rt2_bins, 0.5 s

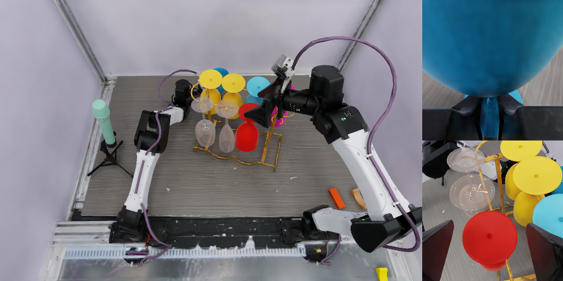R 283 -91 381, 46 86 -25, 87 -49 -8, 86. L 588 5 43, 39 -91 -11, -92 -40 6, 9. Camera -170 25 965, 50 2 -87, -1 -100 -2

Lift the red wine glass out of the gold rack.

0 127 129 124 124 124 128 0 129 128 124 128 128 129 255
